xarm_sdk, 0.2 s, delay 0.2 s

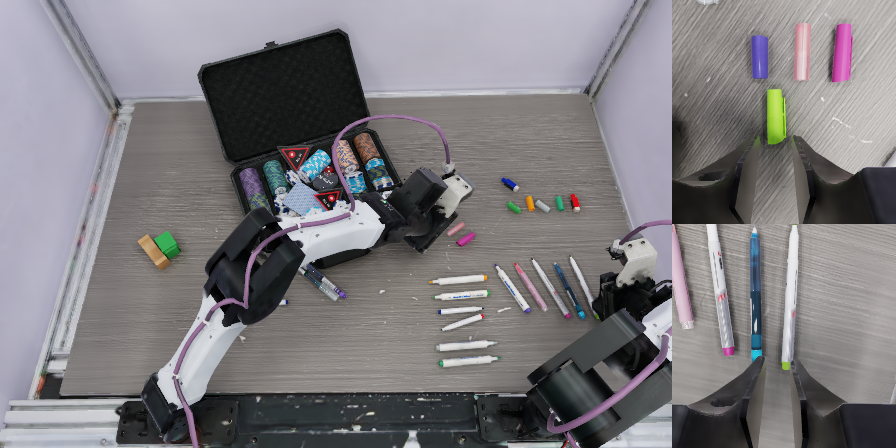R 187 -442 61, 71 12 -70, 22 -97 5, 20. L 350 -150 32, 41 -53 -74, -80 -60 -1, 23. Camera -159 8 951, 50 2 -86, -1 -100 -3
right.set_servo_cartesian([187.0, -442.2, 60.5, 175.6, -45.6, 16.1])
right.set_gripper_position(193)
left.set_servo_cartesian([350.1, -149.6, 31.5, -179.6, -42.1, -53.3])
left.set_gripper_position(230)

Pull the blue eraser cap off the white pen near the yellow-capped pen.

right.set_servo_cartesian([194.6, -369.6, 83.3, 171.1, -44.5, 34.4])
right.set_gripper_position(185)
left.set_servo_cartesian([331.7, -95.5, 97.8, -179.5, -45.2, -59.4])
left.set_gripper_position(222)
